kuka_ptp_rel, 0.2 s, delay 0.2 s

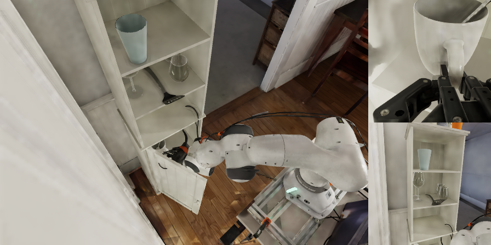R joints 46 94 -19 -73 -154 133 12, 627 298 68, 87 28 -40, 31 -95 1, 16. Camera 79 605 1396, 41 -34 -85, -63 -77 0

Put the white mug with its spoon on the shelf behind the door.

PTP_REL {A1 0.13, A2 0.67, A3 -0.35, A4 0.87, A5 0.23, A6 0.49, A7 -0.01}
GRIP(0.0)
